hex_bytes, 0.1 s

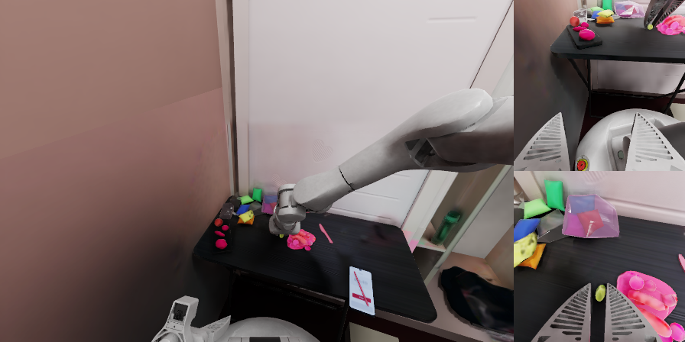R 96 625 585, 3 86 50, 100 0 -6, 23. L -145 667 309, 14 71 69, 98 0 -21, 119. Base. Camera 645, 0 50 86, 100 0 0

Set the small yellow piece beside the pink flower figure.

83280C7AC800800800CEA800800800800800800024800800800
